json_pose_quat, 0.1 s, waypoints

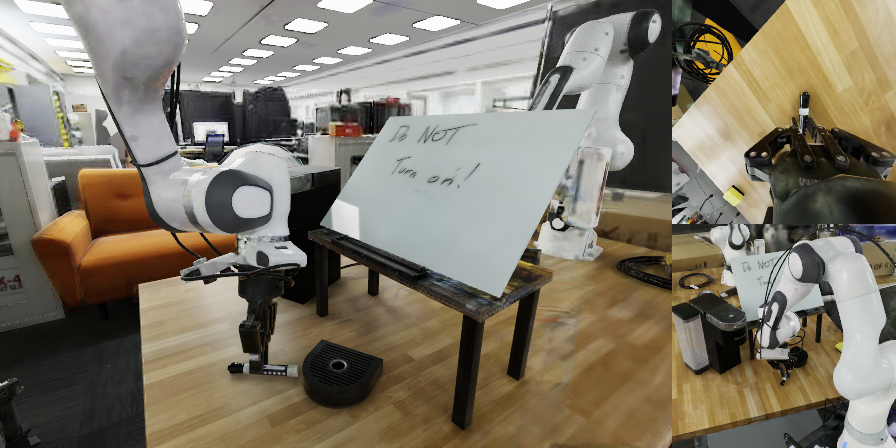R 482 -74 26, -21 -12 -97, 80 56 -23, 25. Camera 195 -475 405, 75 60 -28, 63 -78 0
{"arm": {"position": [0.482, -0.074, 0.026], "rotation": [0.065, -0.460, -0.880, 0.099], "gripper": 0.025}}

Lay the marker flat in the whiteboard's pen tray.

{"arm": {"position": [0.488, -0.076, 0.019], "rotation": [0.054, -0.461, -0.880, 0.100], "gripper": 0.000}}
